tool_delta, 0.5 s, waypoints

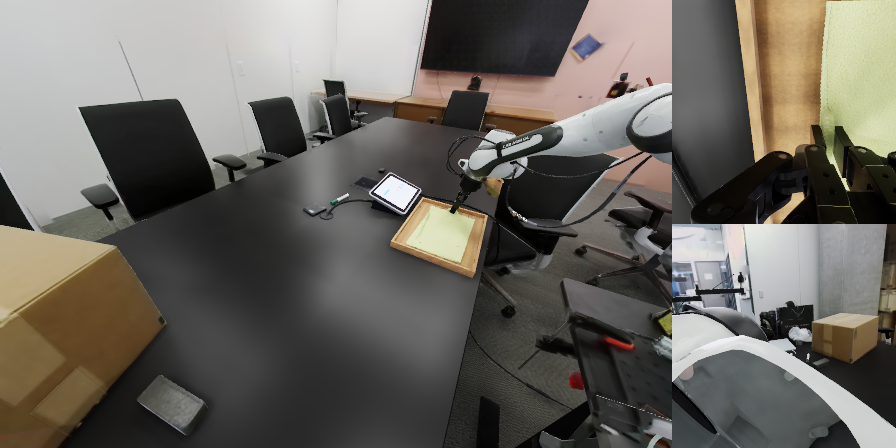R 523 539 896, -15 98 12, -55 2 -84, 8. Camera 574, 1 57 82, 100 -2 0

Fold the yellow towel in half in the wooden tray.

R497496504498498499493
